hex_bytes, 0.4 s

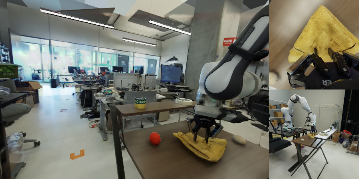R 318 287 455, -1 100 1, -95 -1 31, 41. Camera 329, 1 16 99, 100 -6 0

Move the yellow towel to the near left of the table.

8097F57D97FD80B804FFF
